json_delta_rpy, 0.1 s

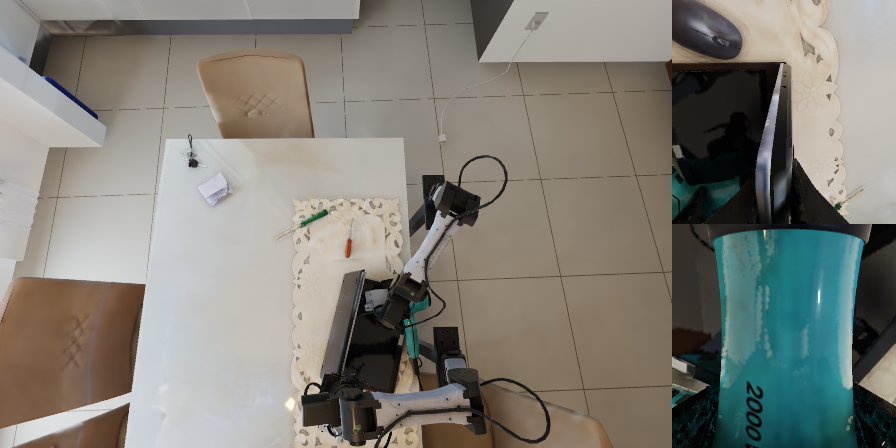R 181 86 51, -1 16 -99, 13 -98 -16, 80. L 366 290 212, 16 -5 -99, 95 -25 16, 14. Camera 362 95 1143, 0 -24 -97, -100 0 0

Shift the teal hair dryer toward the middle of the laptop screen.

{"right": {"position": {"x": -0.1, "y": 0.4, "z": 0.7}, "grip": 0.42}, "left": {"grip": 0.00}}
